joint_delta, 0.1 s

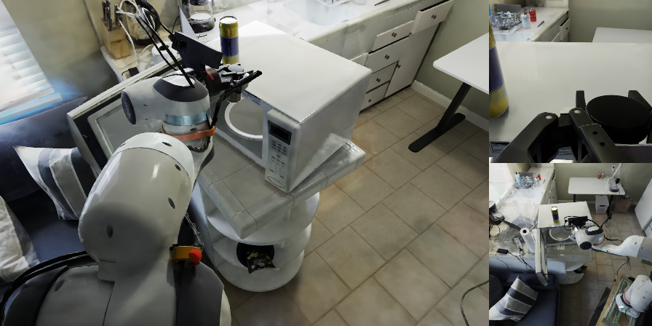R joints 5 -8 -9 -115 -92 140 -79, 675 -152 401, 69 -69 -21, -70 -71 0, 41. Camera -57 -133 864, 66 -2 -75, -3 -100 -1

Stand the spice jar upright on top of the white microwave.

R467629462632497586497459
